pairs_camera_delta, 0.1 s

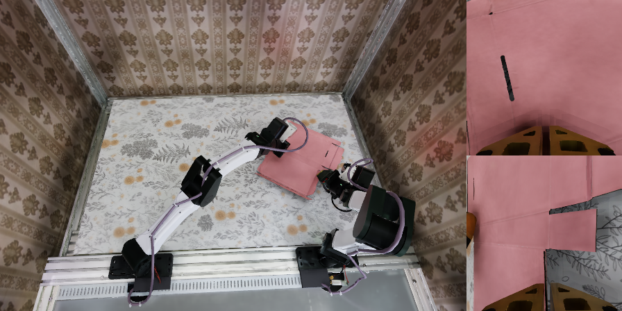R 335 79 1006, -36 -32 88, 55 69 48, 1. L 204 -50 1088, 50 -5 86, 69 63 -36, 0. Camera 935, 1 -52 -86

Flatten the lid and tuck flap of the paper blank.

R: position x=+0 y=+0 z=+0 grip=-1 | L: position x=+2 y=+0 z=+4 rotation rx=+1.0 ry=+0.8 rz=-0.5
